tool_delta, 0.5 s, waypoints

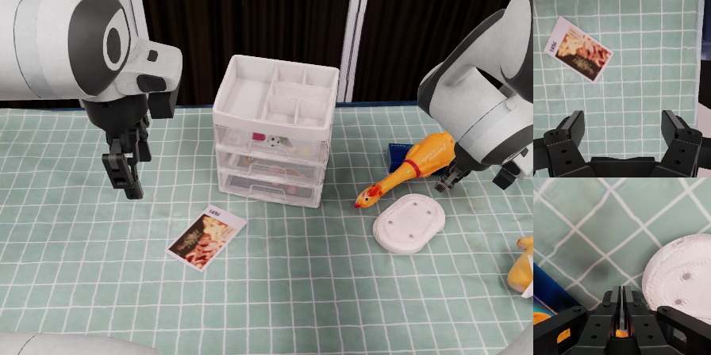R 367 749 702, -19 96 22, -65 4 -76, 4. L -176 510 497, 5 100 -1, 0 -1 -100, 66. Camera 795, 1 72 69, 100 -1 0

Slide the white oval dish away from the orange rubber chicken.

R498520520499499495514 L546506539500513499501
